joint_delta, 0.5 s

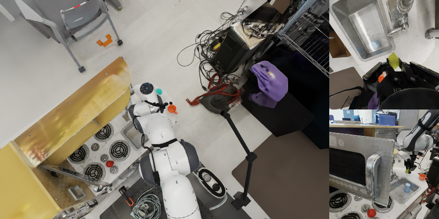R joints -25 65 0 -79 -3 145 86, 642 -294 138, 2 -2 -100, 95 -30 2, 35. Camera 284 -105 1478, 21 -17 -96, -64 -77 0

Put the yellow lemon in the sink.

R501501499502502496500465
